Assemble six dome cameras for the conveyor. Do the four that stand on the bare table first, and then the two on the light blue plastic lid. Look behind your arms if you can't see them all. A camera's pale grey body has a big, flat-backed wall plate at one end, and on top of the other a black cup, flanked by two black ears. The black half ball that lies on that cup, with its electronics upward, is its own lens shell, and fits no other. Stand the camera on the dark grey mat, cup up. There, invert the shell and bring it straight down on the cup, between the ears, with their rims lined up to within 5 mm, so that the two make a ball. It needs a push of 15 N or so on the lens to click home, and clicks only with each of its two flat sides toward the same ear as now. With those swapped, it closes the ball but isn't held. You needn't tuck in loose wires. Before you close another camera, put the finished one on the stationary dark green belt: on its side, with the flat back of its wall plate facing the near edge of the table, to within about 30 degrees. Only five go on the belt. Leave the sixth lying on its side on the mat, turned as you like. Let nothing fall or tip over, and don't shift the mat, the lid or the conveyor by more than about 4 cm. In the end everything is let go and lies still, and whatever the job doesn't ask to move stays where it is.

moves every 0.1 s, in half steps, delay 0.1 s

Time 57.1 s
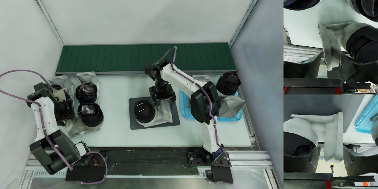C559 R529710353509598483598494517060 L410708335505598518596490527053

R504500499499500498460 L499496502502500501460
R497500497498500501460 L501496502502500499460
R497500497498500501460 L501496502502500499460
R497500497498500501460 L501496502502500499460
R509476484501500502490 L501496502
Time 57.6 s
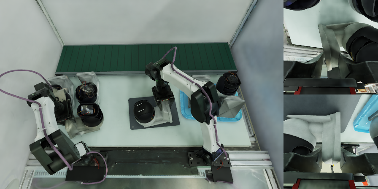C559 R530710353511598483598492517042 L409708334505598517596491527043

R521452471505500506490 L501498502
R534430458506500508490 L501498502
R536424457508500509490 L501498502
R530404498523504513490 L501476502
R518394543539508518490 L501456502
R510404578545512518490 L503442503
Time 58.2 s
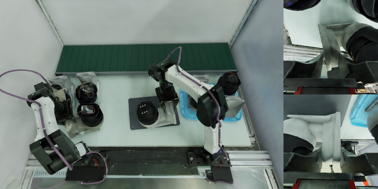C559 R535704349512598486598491516042 L409708335504598518596491527043

R503412601549514517490 L504442499
R499420606550514515490 L511450493
R495430607548514514490 L534456489495502494490
R492438610548514514490 L553454491497502495490
R491446612547516512490 L569452493
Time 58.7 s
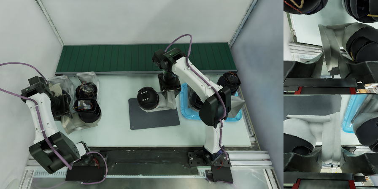C559 R536693364507599508599492508042 L409698337503598521596491526043

R493448619548516512490 L581456493501500496490
R492444625552518514490 L587458495505498497490
R493438629556518515490 L593462497504496499490
R492440604548514514490 L564472494502492499490
R498438606548514512490 L563478500502490499490
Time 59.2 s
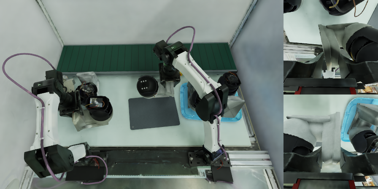C559 R536690378508597523600492500042 L426692338507597521598489518043

R503434607551516511490 L563482506500490500490
R509428622556518508490 L578482513502492501490
R507432609553516510490 L563482513
R515428611556518508490 L560486516501490496490
R523424611557520507490 L561490518499490498490
